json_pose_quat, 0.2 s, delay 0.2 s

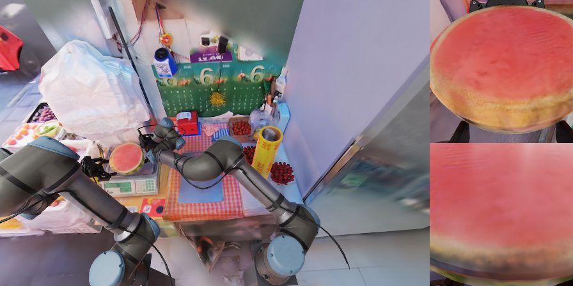R 638 363 149, -23 68 -70, 87 47 17, 88. L 556 503 181, 48 -66 -57, -86 -47 -18, 88. Camera -104 -66 1166, 62 -3 -78, -8 -100 -2
{"right": {"position": [0.638, 0.363, 0.149], "rotation": [0.286, -0.446, -0.807, -0.261], "gripper": 0.088}, "left": {"position": [0.556, 0.503, 0.181], "rotation": [0.163, 0.741, -0.487, 0.433], "gripper": 0.088}}

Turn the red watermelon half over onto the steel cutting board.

{"right": {"position": [0.616, 0.306, 0.189], "rotation": [0.270, -0.519, -0.756, -0.293]}, "left": {"position": [0.566, 0.458, 0.203], "rotation": [0.209, 0.691, -0.557, 0.411], "gripper": 0.087}}
